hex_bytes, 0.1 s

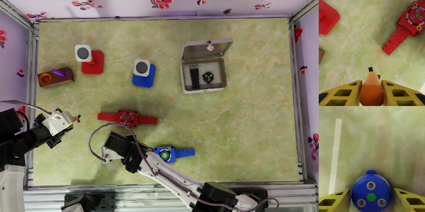R -141 844 -100, -34 94 -8, -18 1 98, 42. L -314 696 13, 38 83 41, 60 12 -79, 18. Camera 862, 0 100 9, 100 0 0

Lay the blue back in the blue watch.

81B7FE7BD7ED8147F8B6D800800800800800800F74
